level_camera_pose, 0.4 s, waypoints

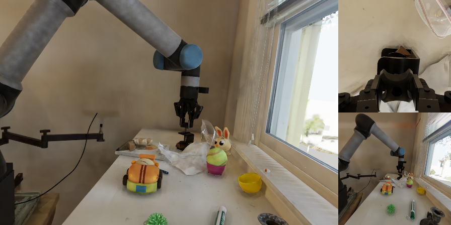R 86 156 854, 1 100 1, 76 0 -65, 30. Camera 267, 1 13 99, 100 -9 0
R521539464501600501576500435030

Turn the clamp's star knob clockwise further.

R521540463500600500488500401000
